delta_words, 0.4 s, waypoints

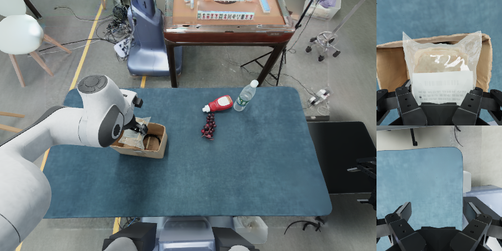R 551 574 32, 0 100 -3, -6 -3 -100, 85. L -221 659 248, 2 100 0, 96 -1 -26, 64. Camera 874, 1 92 39, 100 -1 0

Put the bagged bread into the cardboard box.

R up 1 L left 27 away 4 ccw 5 tipleft 1 open 1
